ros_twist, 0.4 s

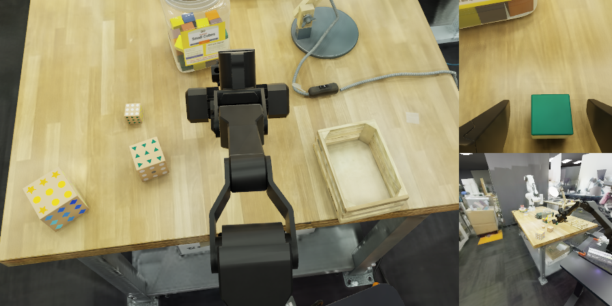R 600 -197 27, 67 -22 -71, -31 -95 0, 51. Camera 131 -24 743, 44 -14 -89, -35 -93 -3

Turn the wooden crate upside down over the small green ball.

twist: {linear: {x: -0.068, y: 0.016, z: 0.062}, angular: {x: 0.01, y: 0.03, z: 0.00}}
gripper: {position: 0.066}
